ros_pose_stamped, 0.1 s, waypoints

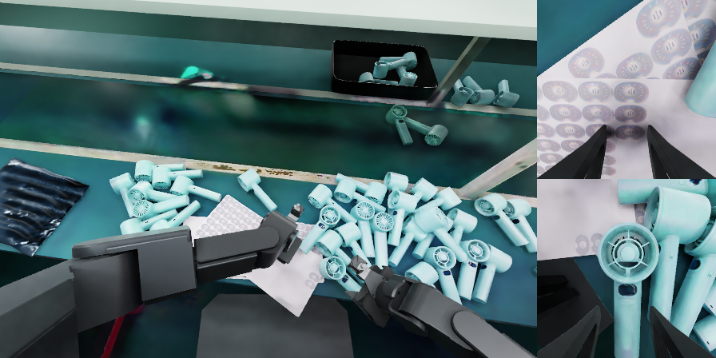R 282 -181 58, 30 34 -89, 75 -66 0, 47. L 378 4 16, 0 0 -100, -56 -83 0, 40. Base. Camera 217 26 674, 50 0 -87, 0 -100 0
right_pose: {position: {x: 0.2820, y: -0.1807, z: 0.0577}, orientation: {x: -0.885, y: -0.402, z: -0.214, w: 0.098}}
right_gripper: {position: 0.0470}
left_pose: {position: {x: 0.3780, y: 0.0036, z: 0.0164}, orientation: {x: 0.956, y: -0.294, z: 0.002, w: 0.000}}
left_gripper: {position: 0.0397}
base: {forward: 0.0000, left: 0.0000, turn_left: 0.000}

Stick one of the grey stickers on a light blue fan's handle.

right_pose: {position: {x: 0.2877, y: -0.1725, z: 0.0374}, orientation: {x: -0.885, y: -0.404, z: -0.214, w: 0.089}}
right_gripper: {position: 0.0481}
left_pose: {position: {x: 0.3780, y: 0.0040, z: 0.0175}, orientation: {x: 0.955, y: -0.295, z: 0.003, w: -0.001}}
left_gripper: {position: 0.0277}
base: {forward: -0.0001, left: 0.0000, turn_left: -0.001}
